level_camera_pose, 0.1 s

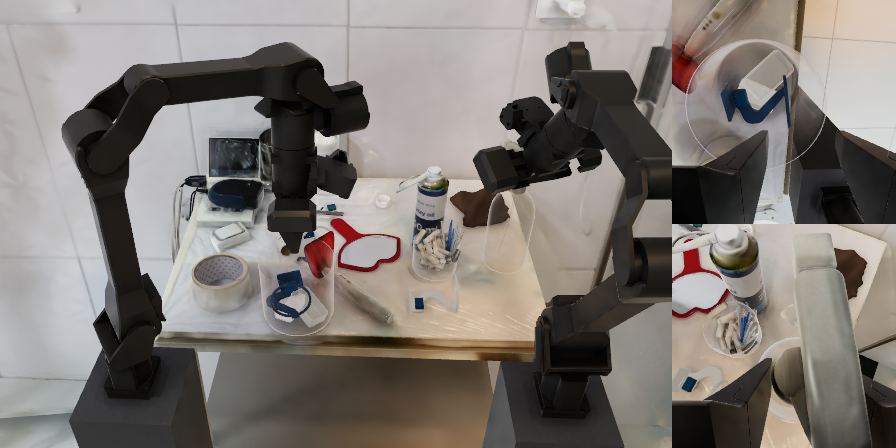R 272 539 843, -21 83 52, 93 0 37, 27. L -61 569 743, -1 99 -13, 2 -13 -99, 41. Camera 741, 0 59 81, 100 0 0
R568635461479583552593500537027 L485642436499599487502487401041

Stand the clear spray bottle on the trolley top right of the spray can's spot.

R571634464486582556597500523017 L485642436499599487502487401040
